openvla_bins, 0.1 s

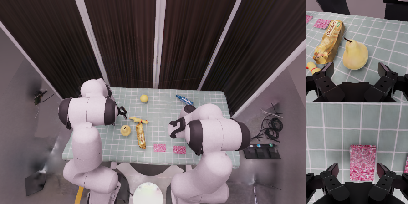R 203 204 1269, -2 50 87, 0 87 -50, 75. L -232 140 1237, 40 85 34, -90 44 -2, 85. Camera 1222, 2 -51 -86

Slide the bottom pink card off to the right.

128 128 128 128 128 128 224 128 128 128 128 128 128 255
